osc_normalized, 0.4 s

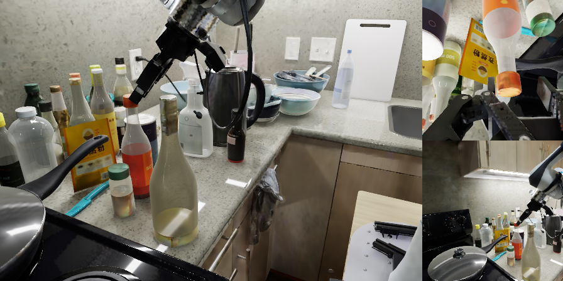R 582 -12 248, 55 27 -79, -41 91 3, 53. Camera 159 469 422, 43 -81 -41, -88 -47 0

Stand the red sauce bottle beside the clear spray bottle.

[0.053, 0.023, -0.070, -0.008, 0.009, 0.007, -0.14]
